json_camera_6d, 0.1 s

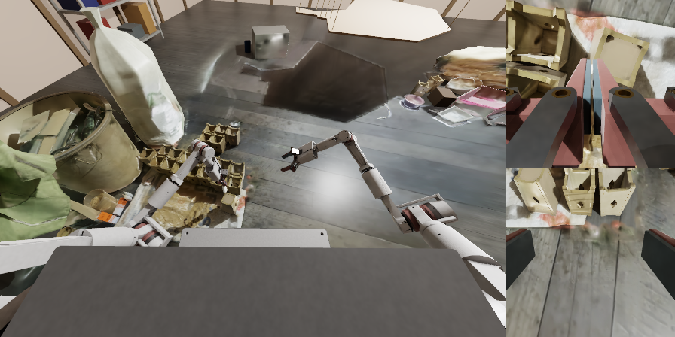R 154 -24 870, -66 33 68, 15 -82 55, 77. L -157 84 901, 20 55 81, 2 83 -56, 1. Base. Camera 1046, 0 -56 -83
{"right": {"position": [0.154, -0.024, 0.870], "rotation": [-0.736, -0.467, -0.490, 0.154, -0.820, 0.551], "gripper": 0.077}, "left": {"position": [-0.157, 0.084, 0.901], "rotation": [0.979, -0.128, -0.159, 0.017, 0.827, -0.561], "gripper": 0.001}, "base": [0.000, 0.000, 0.000]}

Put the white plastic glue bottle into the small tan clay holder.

{"right": {"position": [0.154, -0.024, 0.870], "rotation": [-0.736, -0.468, -0.489, 0.155, -0.820, 0.551], "gripper": 0.078}, "left": {"position": [-0.141, 0.060, 0.919], "rotation": [0.954, -0.298, -0.044, 0.226, 0.806, -0.546], "gripper": 0.000}, "base": [0.000, 0.000, 0.000]}
